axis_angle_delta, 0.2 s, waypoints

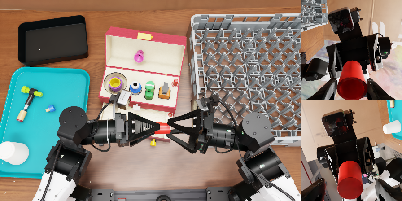R 170 -22 304, 18 98 -5, -28 0 -96, 50. L 171 23 304, 5 -100 -3, 1 -3 100, 30. Camera 32 36 907, 33 -1 -94, -2 -100 1

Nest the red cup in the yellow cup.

right position: 0.0 -0.9 0.0; rotation: -0.79 -0.29 -0.54 0.5; gripper: 5.0
left position: 0.0 1.3 0.3; rotation: -0.02 -0.99 -0.17 1.1; gripper: 2.4
